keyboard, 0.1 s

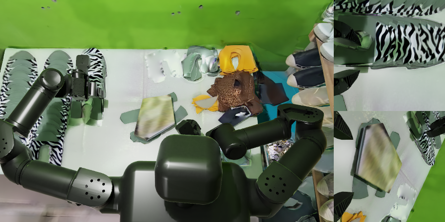R 32 1115 296, -46 68 57, 75 -5 66, 94. L -319 1126 447, 0 98 17, 100 0 0, 48. Camera 1207, 0 95 32, 100 0 0

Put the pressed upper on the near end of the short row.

-
